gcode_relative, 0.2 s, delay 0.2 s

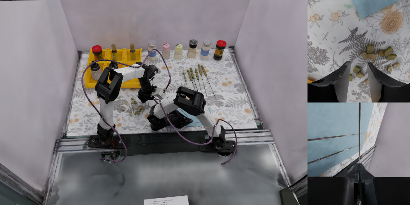R 135 -156 46, 54 -72 -43, 27 -34 90, 1. L 256 106 62, -13 -22 -97, -94 33 6, 28. Camera -593 17 1155, 61 3 -79, 4 -100 0

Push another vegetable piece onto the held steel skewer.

T1 G91 G1 X0.0 Y0.0 Z0.0 A0.0 B0.0 C0.0 S0.0
T2 G91 G1 X-2.9 Y9.4 Z-9.5 A0.2 B-0.3 C2.4 S29.1
